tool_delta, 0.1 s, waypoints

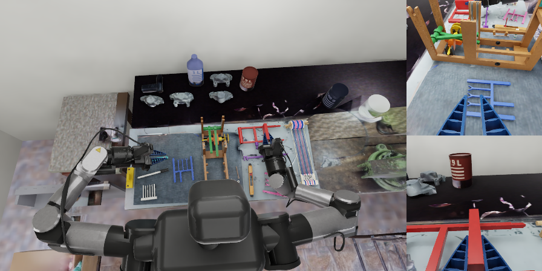R 305 1074 452, -7 24 97, 100 1 7, 15. L -197 982 312, 84 50 20, 23 0 -97, 15. Camera 1133, -2 92 39, 100 2 0

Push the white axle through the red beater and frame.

R579489472508502491485 L500500500500500501499
